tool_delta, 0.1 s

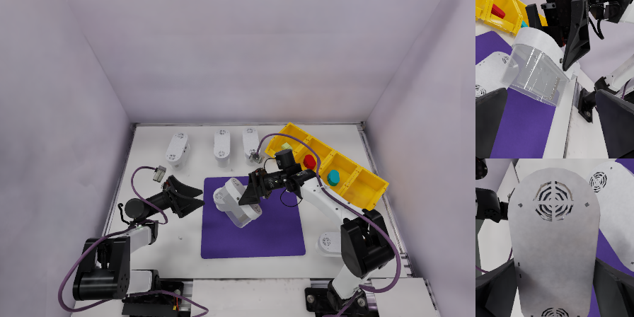R 16 814 369, -91 41 -2, 32 74 60, 70. L -136 770 356, 91 -14 39, 20 -68 -70, 93. Camera 989, -1 84 55, 100 1 0

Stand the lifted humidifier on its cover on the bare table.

R544486499516515507460 L541499501505513485501
